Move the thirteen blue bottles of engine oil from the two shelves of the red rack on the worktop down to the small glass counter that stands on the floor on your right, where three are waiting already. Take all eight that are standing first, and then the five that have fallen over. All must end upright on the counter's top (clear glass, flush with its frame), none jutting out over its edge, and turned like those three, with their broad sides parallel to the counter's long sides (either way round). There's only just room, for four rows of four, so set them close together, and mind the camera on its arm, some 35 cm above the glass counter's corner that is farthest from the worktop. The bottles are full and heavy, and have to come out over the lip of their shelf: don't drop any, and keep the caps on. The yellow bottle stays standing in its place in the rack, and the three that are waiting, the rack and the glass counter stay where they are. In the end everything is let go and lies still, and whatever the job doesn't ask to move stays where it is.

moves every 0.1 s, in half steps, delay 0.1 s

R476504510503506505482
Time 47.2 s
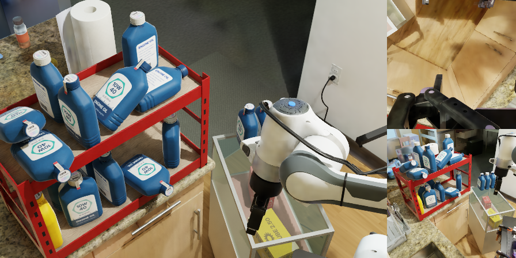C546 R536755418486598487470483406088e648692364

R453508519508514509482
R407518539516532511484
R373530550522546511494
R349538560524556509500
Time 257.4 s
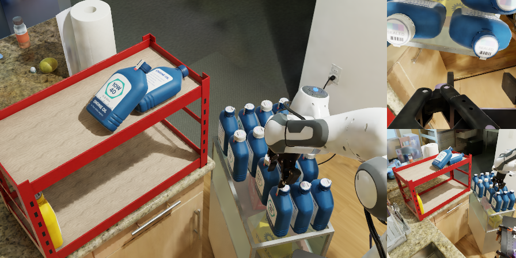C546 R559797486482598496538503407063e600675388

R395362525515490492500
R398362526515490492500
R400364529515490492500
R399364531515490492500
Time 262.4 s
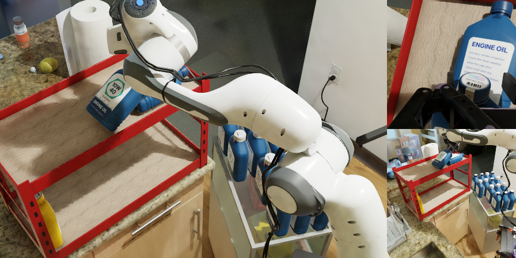C546 R468715517495587548578533447063e559693410

R484506504500500508500
R484506504500500508500
R484506504500500508500
R489506503500502506500
R493506502
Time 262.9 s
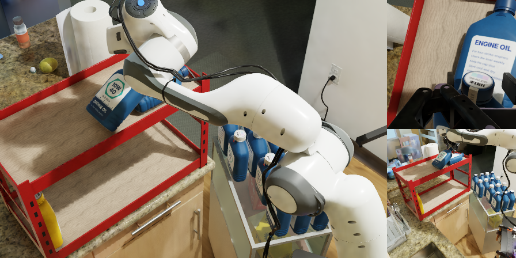C546 R466715517493587548578535448063e559693411

R496504501
hold
hold
hold
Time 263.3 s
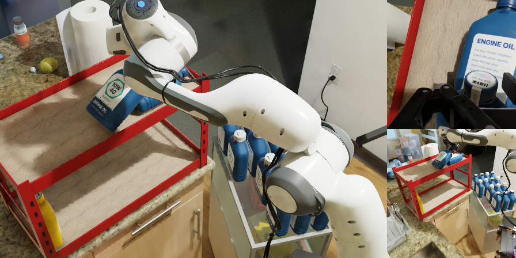C546 R466716517492587548577536447063e559693411

hold
R501498498500500500460
R501498498500500500460
R501498498500500500460
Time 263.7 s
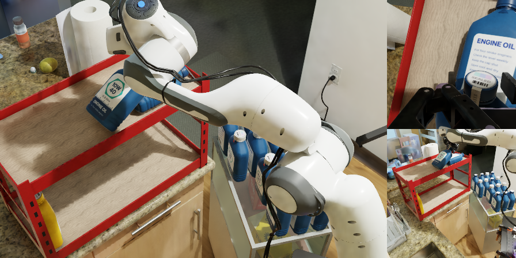C546 R466716517492587548576536447056e559693411

R501498498500500500460
R501498498500500500460
R501498498500500500462
R501498498500500500462
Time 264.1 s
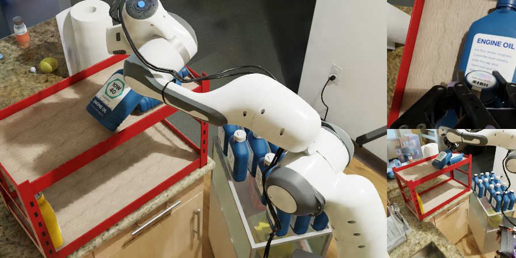C546 R466716517492587548576536447038e559693411

R501498498500500500462
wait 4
R497484489504498499490
R494470477507496496490
R489454466514496496490
R486442456517494492490
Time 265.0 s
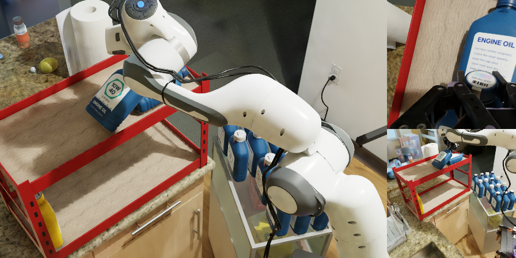C546 R465715516492587549577537448038e559693410

R489436453519494493490
R491434452519496493490
R501420446518498497490
R507406440515498498490
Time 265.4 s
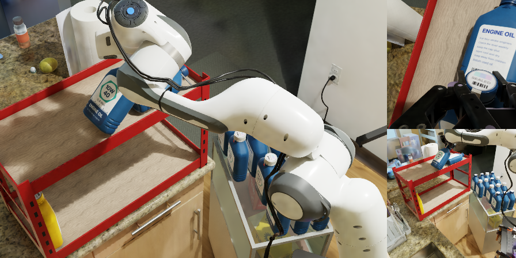C546 R461708509492583555580539454038e559691406

R518390432512500501490
R525378430512502503490
R534372427512502503490
R539370424510504503490
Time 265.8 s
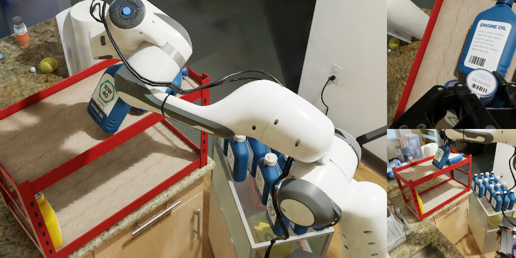C546 R461696499491581558581540457038e562687400

R575388422504506495490
R608406424500508487490
R642438436496510480490
R665464444491510472490
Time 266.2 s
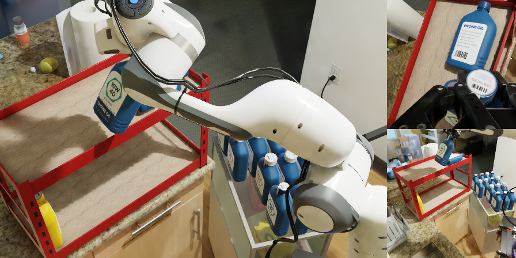C546 R471684486494582557581537454038e567683395

R668512460491512466490
R664548474490514462490
R634590500494518463490
R604620520496520465490
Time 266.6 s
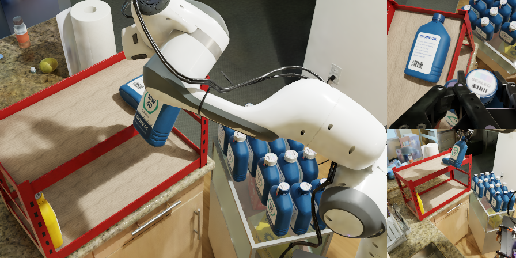C546 R492688479511586549581520445038e577679390

R578636538500522471490
R564642546503522476490
R557636552508518481490
R556630556510514486490
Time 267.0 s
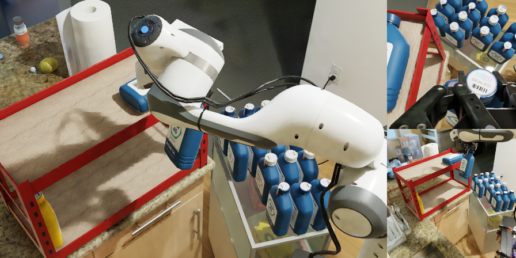C546 R504713482531586542576504436038e581678389

R560624559512512489490
R564620559513510491490
R566618557513508491490
R566616557513506491490
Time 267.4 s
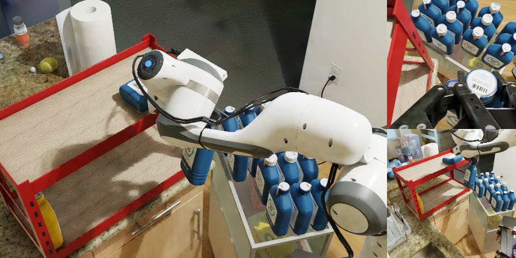C546 R512738489540583539571499430038e581678390

R566614557512506493490
R565614561512506493490
R565614563512504493490
R564616567512504493490
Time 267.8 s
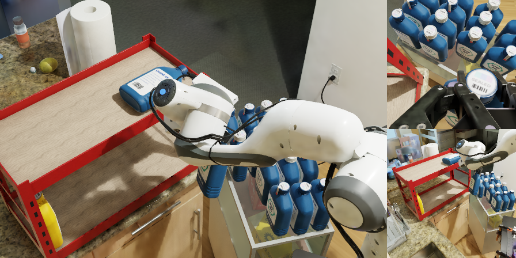C546 R523761495544581538567498426038e581678393

R561616568512504493490
R559616570512504493490
R556612571512504493490
R552608570512502493490
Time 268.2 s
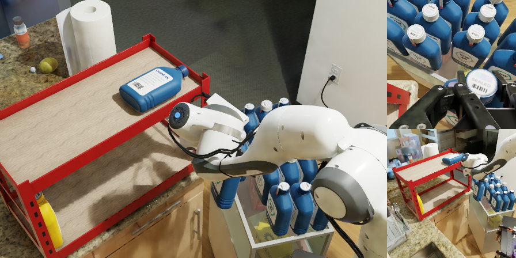C546 R534784500548579537564497423038e578680398

R543588567512502493490
R536572563512500495490
R523544557510500495490e464524529
R514524552509498497490e471520521
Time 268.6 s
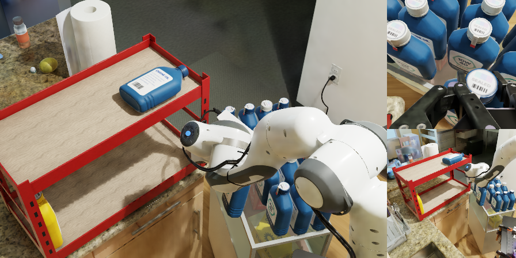C546 R542803505551578537561497421038e573684405

R503498545509496497490
R493480538509496497490
R488470532509494497490
R487464531509494497490
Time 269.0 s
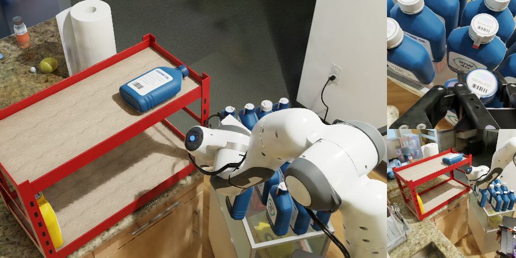C546 R545809507552577536560498420038e569686407

R488464532509494497490
R490464533507494496490
R493468531507496496490
R496474522505498497490
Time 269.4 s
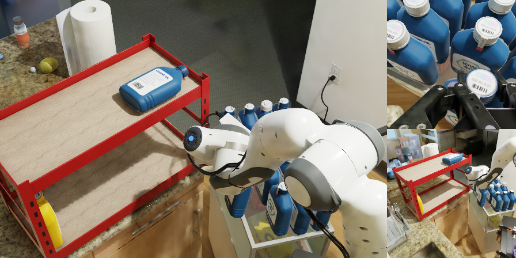C546 R544807509551576539561499421038e569686407

R499484510
R502492501
R504498495
R504500495
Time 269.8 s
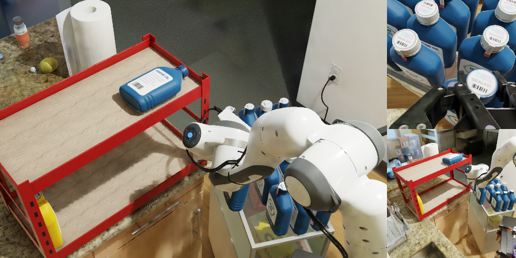C546 R543805512551575541562501421038e569686407

R503500497
hold
hold
hold
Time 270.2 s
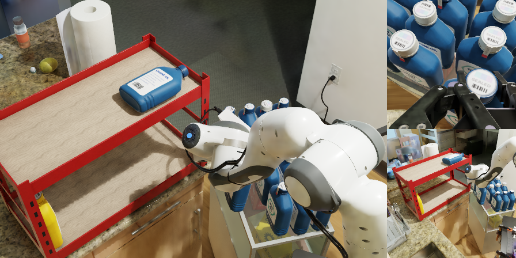C546 R544804511552575541562500421038e569686407

hold
R505508504506498493490
R510514509512496487490
R517524513520496481490
R521534514523496478490
R520534510520498483490
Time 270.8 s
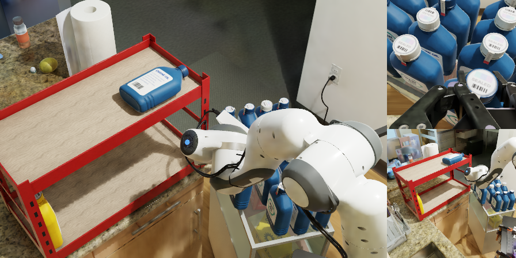C546 R545805513556569546564500423038e568687408

R521532508514500487490
R519526506511500491490
R521520506511502493490
R520518504510502495490
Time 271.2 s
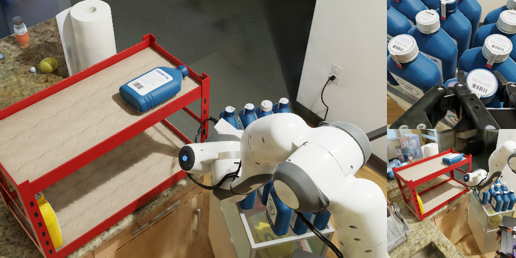C546 R547809514560562551565500424038e564690409

R516520501507502496490
R513524500505502497490
R509524497
R507520498
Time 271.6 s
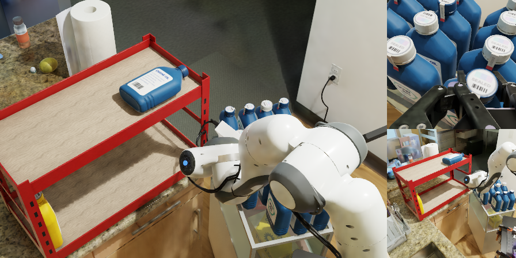C546 R548811515561560552565501424038e562691410

R506514500
R506510500
R506508502
R506508502
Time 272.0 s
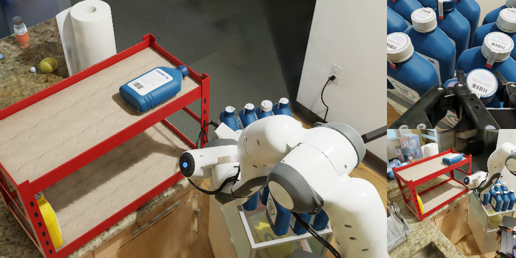C546 R549812515561559552565500424038e562692410

R504508501
R502508499
R501506498
hold
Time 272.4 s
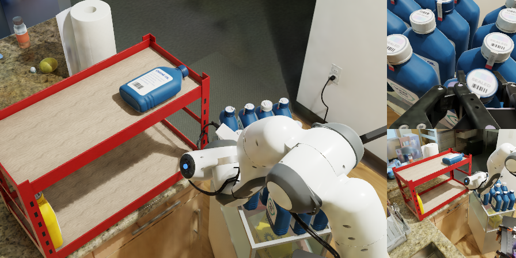C546 R549812515562558553564501423038e561692411

hold
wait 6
R499504498
R499504498499498502526
R499504498499498502526
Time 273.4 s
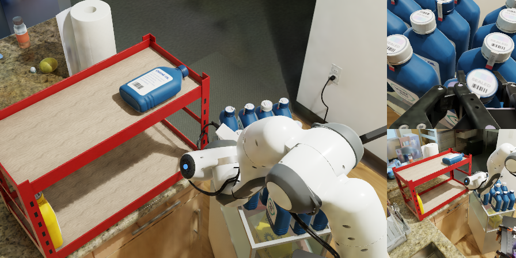C546 R549812515562558553564502424038e561692411

R499504498499500502526
R502504494499500502519
R502504494499502502510
R502504492
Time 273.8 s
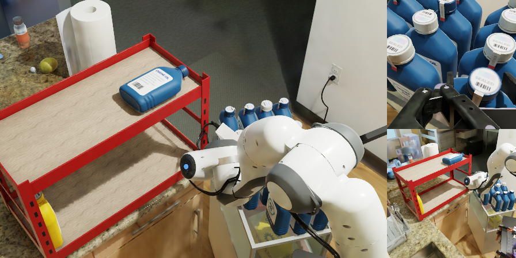C546 R549812515561558554565502424064e561692410

R502504494
R501502496
hold
hold
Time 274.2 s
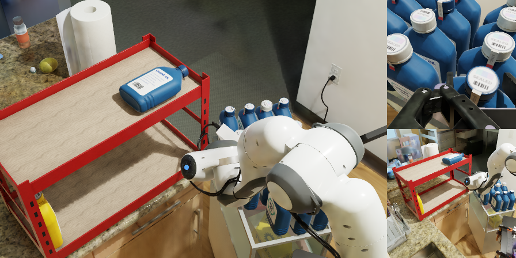C546 R549812515561558554565502424064e562692410

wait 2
R501480498
R501458498
R498422499
R499394498496500499500
R495362503490500512500
R488340507484498525500
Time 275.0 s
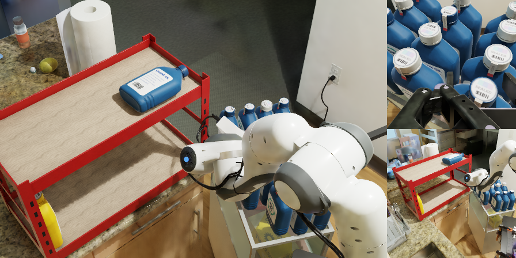C546 R548803516559560554564505424064e566688407

R483324514478498539500
R483318522475498549500
R477320529473496555500
R469326533473494557500
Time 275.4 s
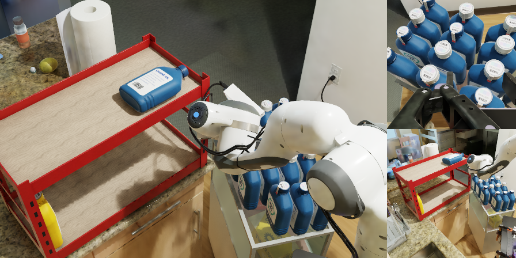C546 R544779517546575547561512422064e580680400

R456334537476492553500
R444340540477492550500
R427352541480492540500
R414360543482492532500
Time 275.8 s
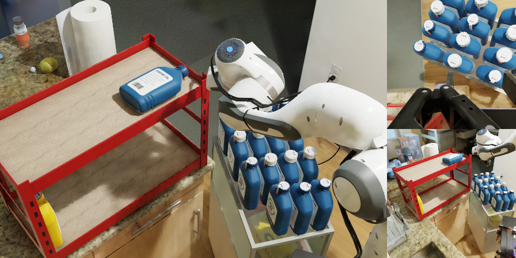C546 R539752521518590539557522421064e589677395

R392374547488490519500
R373390554491490510500
R351414558494488505500
R332432559495484503500
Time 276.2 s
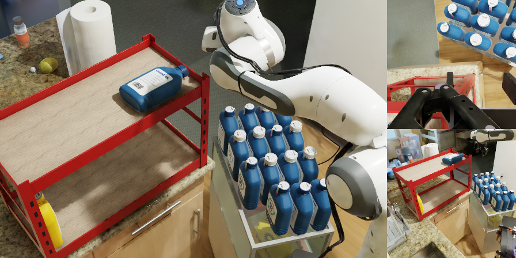C546 R526730525503593536555528421064e585679398

R324462552495482503500
R325482548495478503500
R355500540495480503500
R387510535496482501500
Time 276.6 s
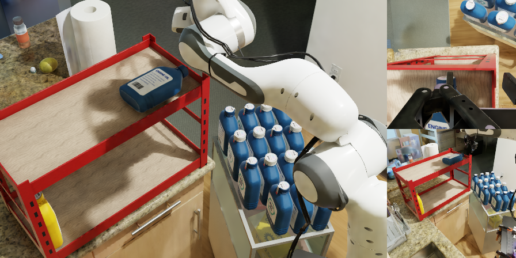C546 R503721529495593535558531425064e573685408

R431514530496488499500
R462514522497490497500
R479514515495492496500
R485516508495492496500
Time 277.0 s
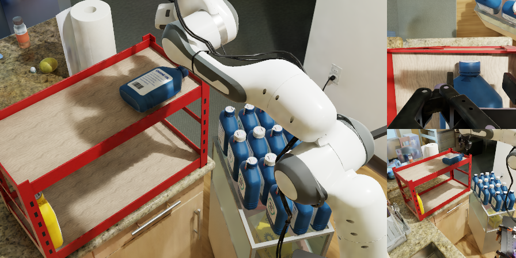C546 R494720532492593536560533427064e566691414

R486516504495492496500
R486520504495492496500
R486516506497494497500
R489508507
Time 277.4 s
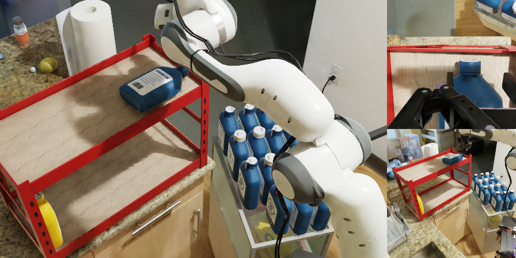C546 R493722532493594534562531428064e565693416

R493500504
R498494501
R501492498
R503494497
